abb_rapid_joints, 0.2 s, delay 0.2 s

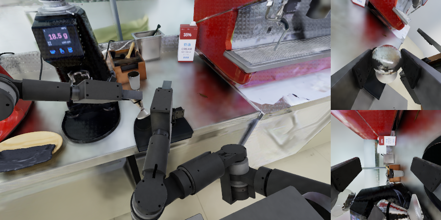R joints 146 -110 2 86 -38 -128 -11, 511 -167 149, 90 -44 -6, -6 2 -100, 86. L joints -150 -89 149 -87 -66 51 -26, 544 -69 154, 16 -88 -44, -73 -41 55, 42. Torso joints 411. Base. Head -20 44. Camera 143 -28 468, 68 -24 -69, -34 -94 0
T_ROB_R: MoveAbsJ [145.5,-110.2,2.3,85.7,-38.0,-128.1,-11.5], vmax, fine, tool0;
T_ROB_R: g_MoveTo 86.0;
T_ROB_L: MoveAbsJ [-149.7,-89.4,149.0,-86.6,-66.1,51.0,-26.0], vmax, fine, tool0;
T_ROB_L: g_MoveTo 42.1;
Set_torso [411.0];
Set_base [0.0,0.0,0.0];
Set_head [-19.8,44.0];

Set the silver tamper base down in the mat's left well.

T_ROB_L: MoveAbsJ [-155.1,-86.2,154.2,-93.8,-58.8,56.9,-10.2], vmax, fine, tool0;
T_ROB_L: g_MoveTo 28.7;
Set_base [-0.1,0.0,0.0];
